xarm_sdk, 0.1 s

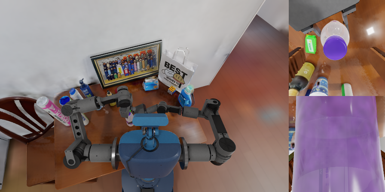R 287 145 114, -16 85 -50, -98 -18 0, 60. L 283 139 251, 0 -1 -100, -98 22 0, 68. Camera -141 26 1219, 50 0 -87, 0 -100 0
right.set_servo_cartesian([286.6, 145.2, 114.0, 179.6, 60.1, -80.1])
right.set_gripper_position(747)
left.set_servo_cartesian([282.8, 139.0, 251.2, -179.9, -0.3, -102.7])
left.set_gripper_position(850)

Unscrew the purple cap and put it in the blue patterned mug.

right.set_gripper_position(237)
left.set_servo_cartesian([283.2, 139.2, 228.8, -179.5, -0.3, -102.3])
